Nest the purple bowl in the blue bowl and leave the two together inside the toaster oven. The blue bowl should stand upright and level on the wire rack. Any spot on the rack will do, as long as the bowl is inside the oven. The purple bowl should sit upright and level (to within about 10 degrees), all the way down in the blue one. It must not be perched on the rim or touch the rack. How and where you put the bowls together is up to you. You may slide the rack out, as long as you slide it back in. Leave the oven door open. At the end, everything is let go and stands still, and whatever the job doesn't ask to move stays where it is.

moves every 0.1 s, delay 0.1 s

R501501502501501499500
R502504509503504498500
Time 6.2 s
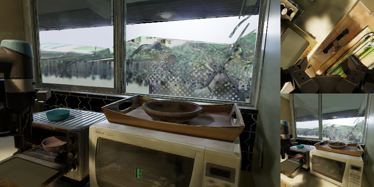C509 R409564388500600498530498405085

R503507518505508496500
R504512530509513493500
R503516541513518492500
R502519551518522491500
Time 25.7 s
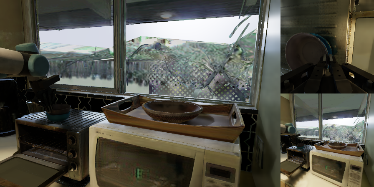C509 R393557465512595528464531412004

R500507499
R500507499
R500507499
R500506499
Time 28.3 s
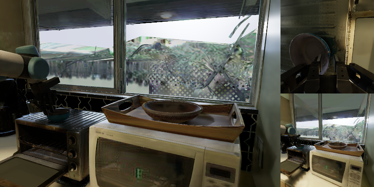C509 R393560465512595528464531412024

R500515501
R500516501
R500515501
R500513501
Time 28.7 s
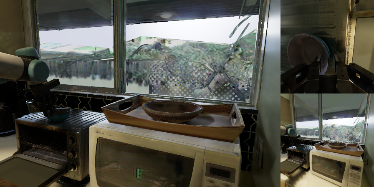C509 R393562465512595529464531412024

R500512501
R500509501499500501476
R500508501499500501476
R500506500499500501476
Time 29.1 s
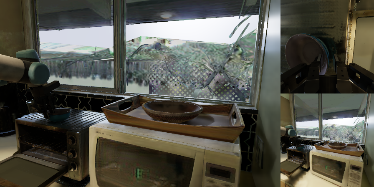C509 R393564465512595529464531412024

R500506500
R501505500499500500489
R501505500499500500494
R501504500499500500494
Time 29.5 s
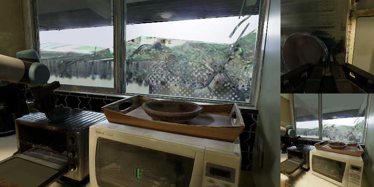C509 R393564465512595529464531412006

R501504500499500500494
R500503500
R500503500
R500503500
R500503499
R500497499
R499491498
R499485497
R499480497
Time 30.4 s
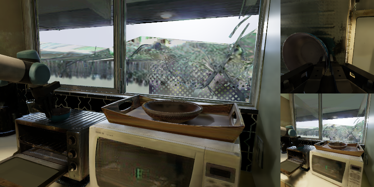C509 R393564465512595528464530412006

R499481498
R500484498
R500488499
R500491499
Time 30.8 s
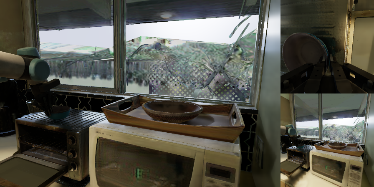C509 R393561465511596527464529411006

R500493500
R500493500
R500494500
R500495500
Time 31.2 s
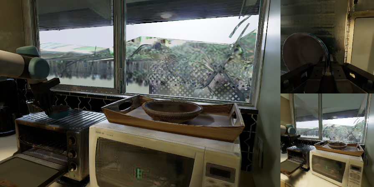C509 R393560465511596527464529411006

R500497500
hold
hold
hold
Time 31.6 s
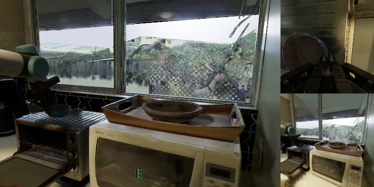C509 R393559465512595528464530412006

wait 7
R495500489
R484497461
R469496425
R457500393
R452506381
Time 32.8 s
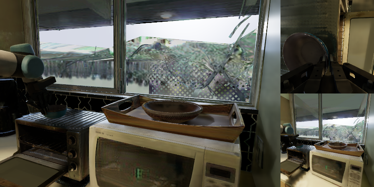C509 R389558457512595528464530412006

R462508405
R469511424
R481509452
R489506471
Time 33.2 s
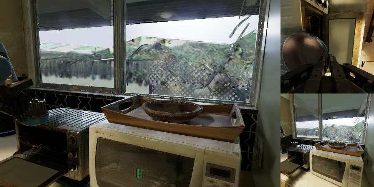C509 R379559433512595528464530412006

R494504484
R497502492
R499501496
hold
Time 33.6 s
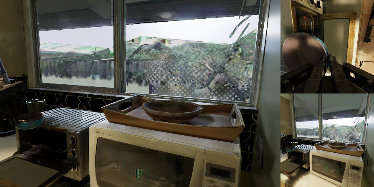C509 R377561427512595528464530412006

hold
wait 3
R500505501
R500511501
R500517501
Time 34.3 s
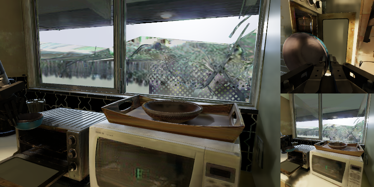C509 R377561427512595528464530412006

R500522500
R499524500501500500494
R499525500
R499526500
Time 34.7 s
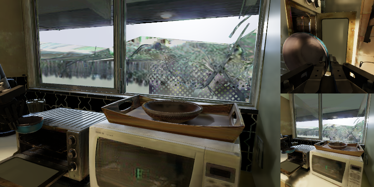C509 R377565427512595528464530412006

R500521500
R500522500501500499494
R500522500
R500523500
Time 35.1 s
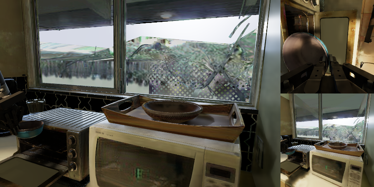C509 R377571427512595529464531412006

R500525500
R499525500
R499524500501500500494
R500524502
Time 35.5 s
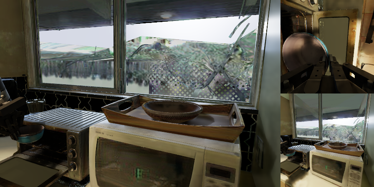C509 R377576427513595529464532412006

R501524504
R502524505
R502520505
R503519507501500499494
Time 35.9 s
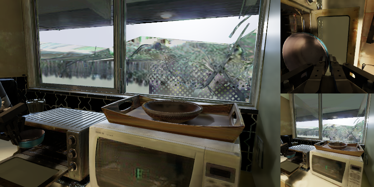C509 R377582427512595530464532412006

R504518510
R503515510
R504514513
R505512515502500499494
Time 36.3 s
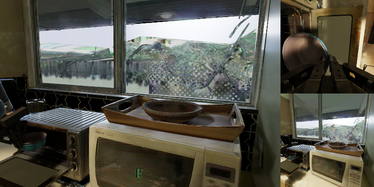C509 R378585429513594531464533413006

R506512518
R505509516
R506507517
R507505519
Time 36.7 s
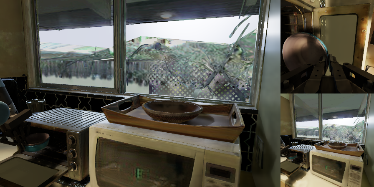C509 R380588433514594532465535413006

R507503521502500499494
R508502522
R508501522
R507501521
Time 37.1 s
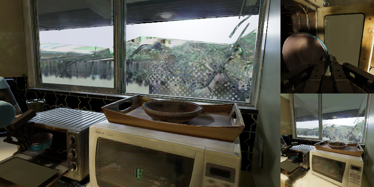C509 R382589437514593533465535413006

R506500518502500499494
R505500517
R505500516
R505500515
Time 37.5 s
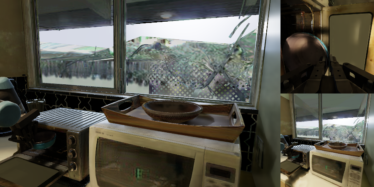C509 R383590441515593534465537414006

R504500514
R504500513501500500494
R503500512
R503500511
